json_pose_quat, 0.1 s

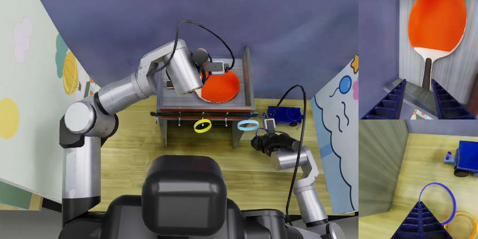R 422 -337 78, 62 19 -76, 18 -98 -10, 3. L 500 -37 441, 48 -14 -87, -88 -9 -47, 47. Camera -24 -26 1255, 41 2 -91, 2 -100 -2
{"right": {"position": [0.422, -0.337, 0.078], "rotation": [0.078, -0.936, -0.067, -0.336], "gripper": 0.003}, "left": {"position": [0.500, -0.037, 0.441], "rotation": [0.121, -0.701, 0.664, -0.230], "gripper": 0.047}}

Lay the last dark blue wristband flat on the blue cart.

{"right": {"position": [0.479, -0.368, 0.089], "rotation": [0.044, -0.938, -0.039, -0.341], "gripper": 0.000}, "left": {"position": [0.501, -0.037, 0.441], "gripper": 0.048}}
